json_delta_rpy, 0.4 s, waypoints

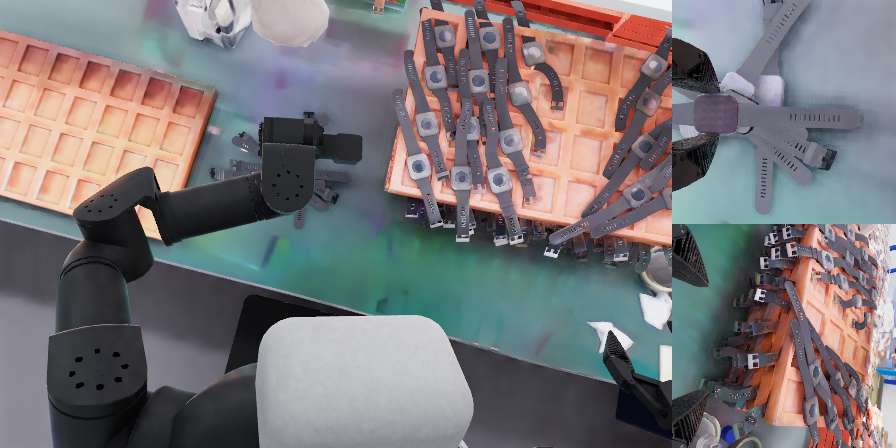R 270 -443 235, 75 31 -59, 38 -92 1, 92. L 424 205 54, 1 14 -99, -98 -20 -4, 38. Camera 156 24 1122, 17 4 -98, 24 -97 0

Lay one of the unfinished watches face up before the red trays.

{"left": {"position": {"x": -3.1, "y": 2.4, "z": 32.0}, "rotation": {"roll": -0.5, "pitch": 0.3, "yaw": -2.2}, "grip": 0.00}}
